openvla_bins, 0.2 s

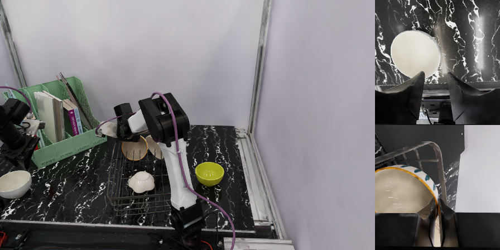R -226 43 1173, -28 13 95, 5 -99 15, 5. L -580 136 959, -5 57 82, 96 25 -11, 39. Camera 732, 0 -88 -48

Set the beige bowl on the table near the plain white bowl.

129 119 123 127 129 128 0 128 128 128 128 128 128 107
